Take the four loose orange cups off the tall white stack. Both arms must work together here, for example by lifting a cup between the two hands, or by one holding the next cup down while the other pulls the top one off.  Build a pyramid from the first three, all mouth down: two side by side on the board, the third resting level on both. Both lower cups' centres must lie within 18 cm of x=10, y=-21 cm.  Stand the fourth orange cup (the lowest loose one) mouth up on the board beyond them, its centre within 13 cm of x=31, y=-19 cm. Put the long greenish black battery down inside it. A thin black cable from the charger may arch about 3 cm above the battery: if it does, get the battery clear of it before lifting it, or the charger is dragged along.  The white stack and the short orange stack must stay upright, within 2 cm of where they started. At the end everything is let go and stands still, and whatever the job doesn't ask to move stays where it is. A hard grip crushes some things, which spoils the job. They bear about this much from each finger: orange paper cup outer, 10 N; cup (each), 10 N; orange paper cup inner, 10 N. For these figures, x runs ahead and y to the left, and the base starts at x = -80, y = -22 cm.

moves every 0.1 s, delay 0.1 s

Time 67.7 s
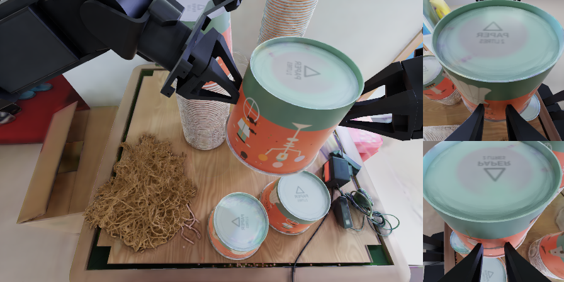C558 R540557290421557523527498596025e643521238 L509555298581557484479503402025e396540288

R505528468497501500500 L517533471496507500500
R505527468497501500500 L516533471497507500500
R504525469499501501500 L515531472498507500500
R503521470498501501500 L514527473497506500500
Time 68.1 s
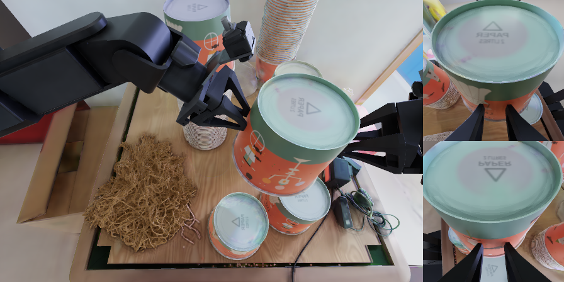C558 R545571282423558528532497595025e644518231 L513568291579558480474503403025e400549288

R502521471497501501500 L513528475497506499500e513528498
R502524474 L513530476498506499500e513530495
R501521475498500502500 L512528479496504499500
R500522479498501502500 L511529484496503499500
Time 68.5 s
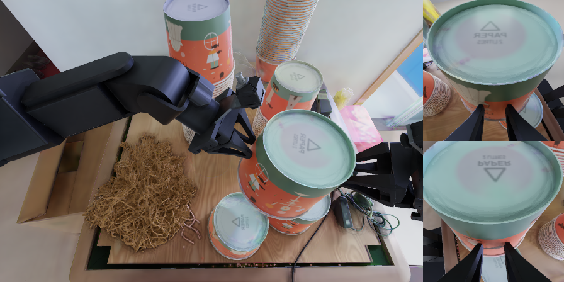C558 R547582274424559528534499594025e644517229 L517579284577559476468502405025e403557287

R500525482 L510533486497503499500
R499523483498500502500 L509534486496502500500
R499526490 L507536489496501501500
R497530493 L505538492497501501500
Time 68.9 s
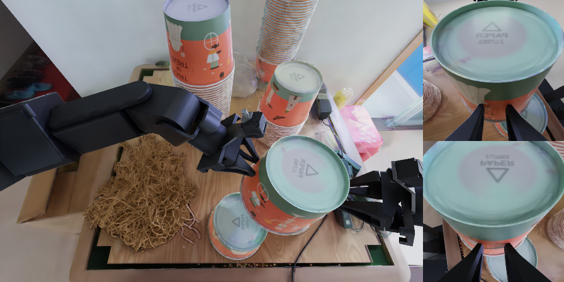C558 R549591270425559529535498594025e644519231 L519589282577558474466503406025e406563286

R496522495 L503530492496501501500
R495515496 L502524493496501501500
R496511498 L503519496
R496513499 L502521496
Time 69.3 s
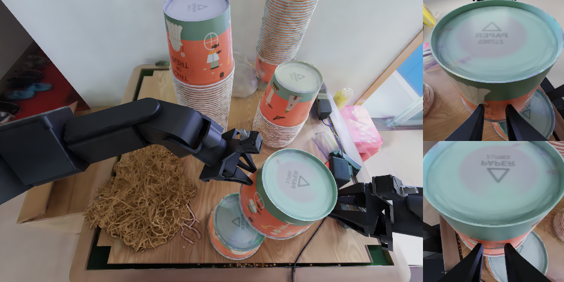C558 R549600269425559529535499594025e643524234 L519598281577558473465503406025e407568284

R495512497 L502521494496500500500
R496505498 L502513495
R496499498 L502508494
R503497495 L495504496
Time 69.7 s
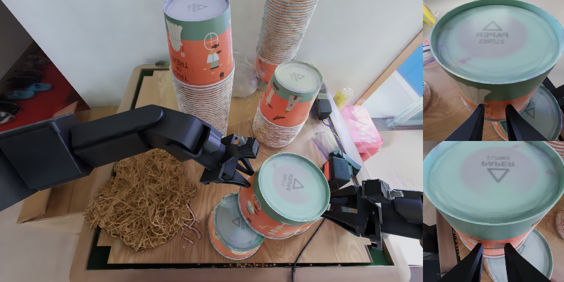C558 R549605269425559529535499593025e643527236 L519603281577558473465502406025e407570282

R511496493 L488503499
R513487492 L486495502
R516481495499502497500 L486487505
R513468497500502497500 L487475506e488487500
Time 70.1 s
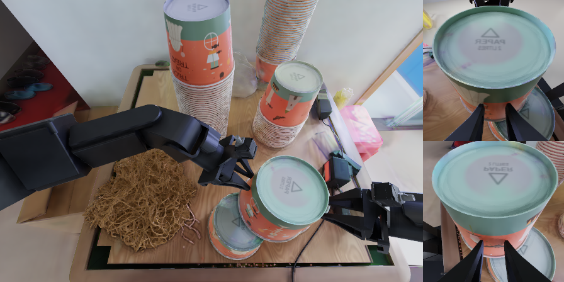C558 R550603267422557528534501594025e643524234 L518601279577556469463500407025e406569282

R508457500 L490466507e489483503
R506452501 L493459506
R506451500 L491459506
R505461500 L491468506
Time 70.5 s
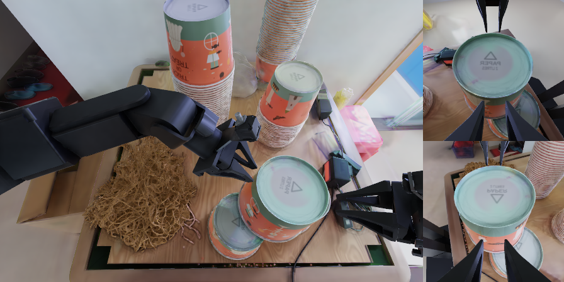C558 R552587266423558527535502594025e644512226 L517584280577556469463499407025e404563285

R505471501 L492478505
R504484499 L493491504
R505491500e498486495 L494498505
R504496499e498489497 L494502506
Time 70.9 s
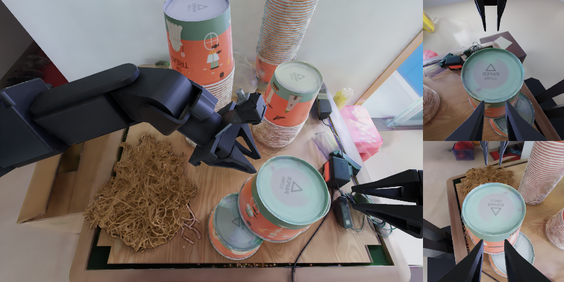C558 R553579268423557529535499594025e643506221 L516578280577556469463500407025e404558287

R504499496 L494503506
R504496498 L494503506
R504497498 L494503506
R503498498 L495502505
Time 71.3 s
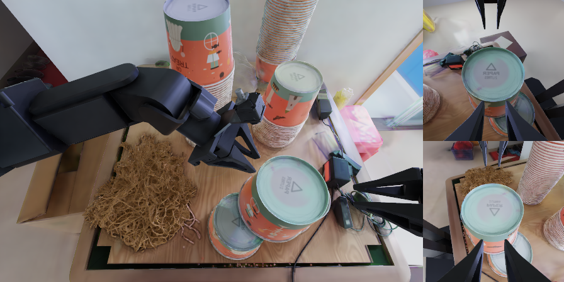C558 R553579267423557529535499594025e643505221 L516579280577557470463500407025e403558287

L497501504
L498500502
hold
hold
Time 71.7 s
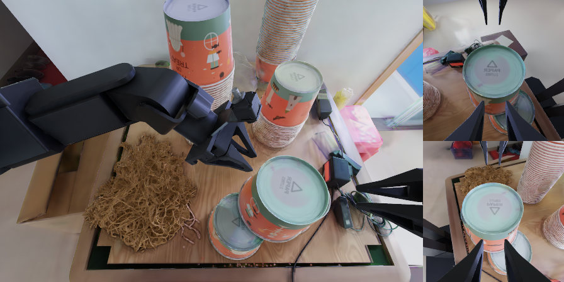C558 R554579267424558529535499594025e643504221 L515579281577557471464500407025e402558286

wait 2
R499499503503499500500 L497499503503499498500
R497499507507499500500 L495499506506499496500
R493498512513497500500 L490500510510498493500
R489498513516496500500 L488500508512498490500
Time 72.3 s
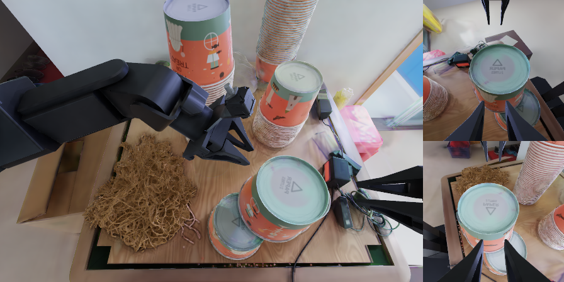C558 R554579269425557533535492593025e643505221 L513578284580556476466508406025e400558284

R485497514517495502500 L484501508512498490500
R484497513517494502500 L484500508513498489500
R485499513517494501504 L485499509514498489505
R485500514516494502500 L485500507513499490505
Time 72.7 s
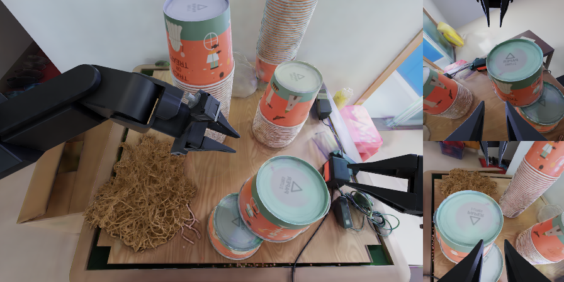C558 R551577276423548543529466590026e644510224 L508577290588546489472532410026e393560276

R486501515516493502505 L486499508514500491505
R489503516517494501500 L486499509514500491500
R492505520517495500500 L486500508514500491500
R493507520515495500500 L486501507513500491500
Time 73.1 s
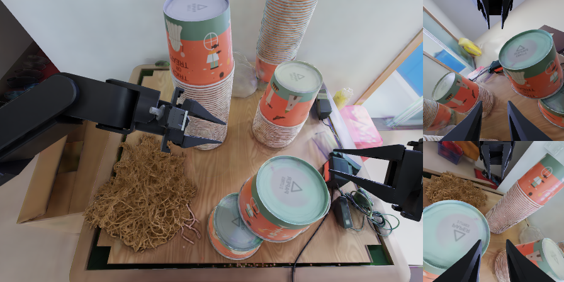C558 R544574281417533545520442579030e644518230 L501575296594533499479558421030e387564266

R492505522516495500500 L486500507513501492500
R493504523517494500500 L486500508514501492500
R492503523518494500505 L486500509515501493505e494508481
R493503526519494500505 L485503509514501493505
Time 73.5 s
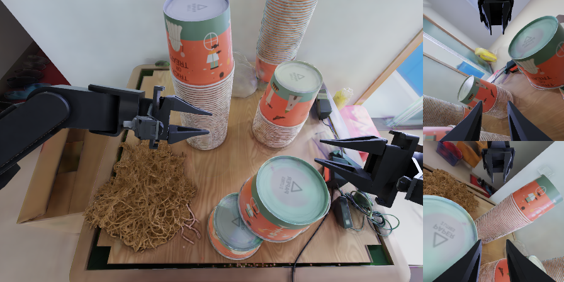C558 R540574287413523543513425565032e643526235 L495574300597522503485577438032e384565259

R493501526519494500505 L486501510513500493505
R493501528518494499500 L484504512513500495500
R493500527518494499500 L484505513514501495500
R492499528519494499500 L484506514514500496500
